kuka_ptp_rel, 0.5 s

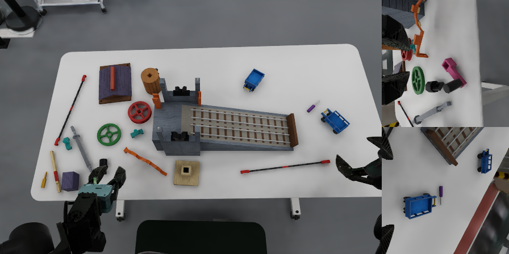R joints 12 -12 -36 -109 24 17 62, 419 -458 78, 76 18 -62, 45 -84 30, 95. L joints 24 78 -27 -139 -111 -2 -54, 339 266 81, 74 1 -67, 3 100 4, 35. Camera 146 -4 860, 39 4 -92, 2 -100 -4

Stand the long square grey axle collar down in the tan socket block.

L: PTP_REL {A1 -5.40, A2 -2.10, A3 4.97, A4 3.18, A5 17.55, A6 -2.54, A7 -8.46}
L: GRIP(36.2)
